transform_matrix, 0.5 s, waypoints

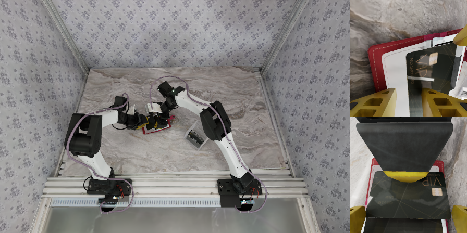R 342 111 43, -21 63 -75, 95 31 -1, 84. L 324 163 24, 20 -63 -75, 18 -73 66, 22. Camera -167 -1 955, 50 0 -87, 0 -100 0
right matrix: -0.222 0.952 -0.210 0.342 0.717 0.306 0.626 0.111 0.660 -0.012 -0.751 0.043; gripper: 0.084
left matrix: 0.963 0.183 0.199 0.324 0.268 -0.729 -0.629 0.163 0.030 0.659 -0.751 0.024; gripper: 0.022

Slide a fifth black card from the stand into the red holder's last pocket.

right matrix: -0.228 0.951 -0.207 0.342 0.714 0.308 0.629 0.112 0.662 -0.004 -0.750 0.055; gripper: 0.082
left matrix: 0.959 0.218 0.183 0.319 0.285 -0.749 -0.598 0.168 0.006 0.625 -0.780 0.015
